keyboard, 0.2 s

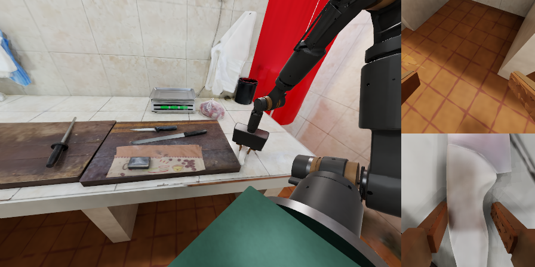R 256 459 503, 10 98 19, 87 0 -49, 34. L -643 774 47, -48 68 55, 77 3 64, 72. Base. Head -40 37. Camera 477, 4 59 81, 100 -7 0

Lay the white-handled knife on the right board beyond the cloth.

R> x34
